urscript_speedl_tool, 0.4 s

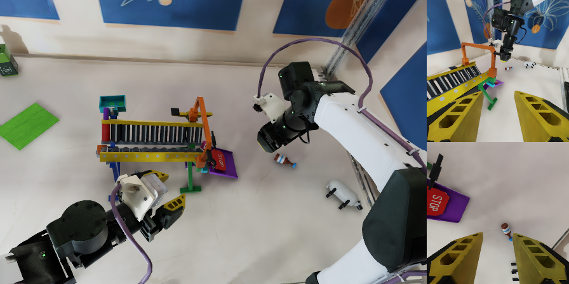R 231 589 400, -3 96 26, 79 -14 59, 45. L -17 512 215, 72 17 67, 68 0 -73, 46. Camera 699, 10 84 54, 99 -12 0

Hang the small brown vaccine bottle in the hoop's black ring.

speedl(in_tool([0.001, 0.058, 0.043, 0.10, -0.57, -0.71]), a=5) # right
rq_move(128) # right
speedl(in_tool([0.000, 0.000, 0.000, 0.00, 0.00, 0.00]), a=5) # left
rq_move(128) # left
